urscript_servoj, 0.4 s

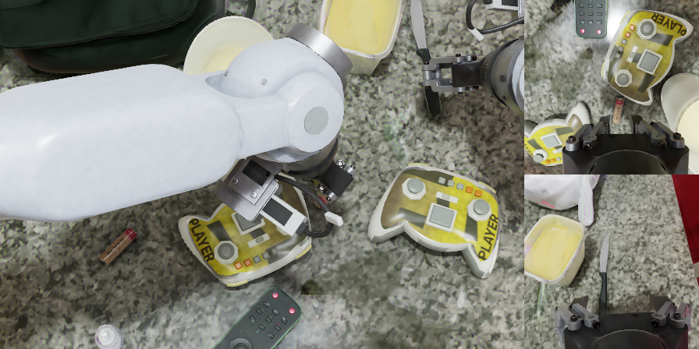R joints 17 27 -66 99 122 -30 42, 575 -311 80, 50 -2 -87, -4 -100 0, 89. L joints -37 -81 86 -86 41 -46 32, 457 -113 83, 9 -17 -98, 74 67 -5, 26. Camera 146 1 993, 34 -6 -94, -16 -99 0
servoj([0.3034, 0.4798, -1.1571, 1.7237, 2.1340, -0.5312, 0.7345]) # right
rq_move(2) # right
servoj([-0.6484, -1.4141, 1.5013, -1.5050, 0.7153, -0.8057, 0.5561]) # left
rq_move(181) # left

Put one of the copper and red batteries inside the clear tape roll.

rq_move(0) # right
servoj([-0.6393, -1.5201, 1.6196, -1.4115, 1.0038, -0.7843, 0.2665]) # left
rq_move(177) # left
